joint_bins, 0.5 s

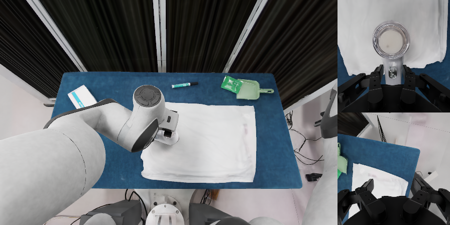R joints -91 -34 51 -139 28 114 -26, 350 -495 305, 0 0 -100, -97 -24 0, 85. L joints -18 1 -8 -148 2 150 29, 402 59 125, 2 1 -100, -98 20 -1, 41. Camera 189 -5 858, 38 1 -93, 5 -100 1

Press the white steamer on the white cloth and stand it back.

128 128 128 128 128 128 128 255 127 140 129 129 131 139 127 2
